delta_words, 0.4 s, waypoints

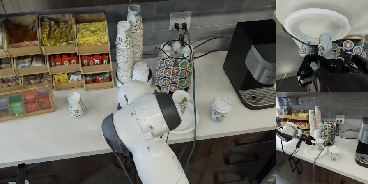R 180 1053 877, 72 46 51, -57 -1 82, 88. Camera 1138, 0 74 67, 100 0 0

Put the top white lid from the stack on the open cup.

R left 42 up 72 away 16 tipnear 9 ccw 6 tipleft 9 close 1
